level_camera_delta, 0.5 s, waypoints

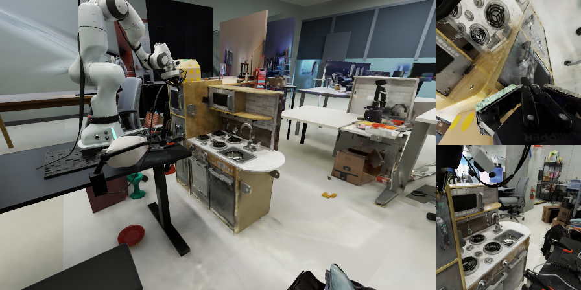R -306 185 1602, 23 89 39, -97 24 3, 0. Camera 590, 0 38 93, 100 0 0

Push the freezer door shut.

R502503509502499499499
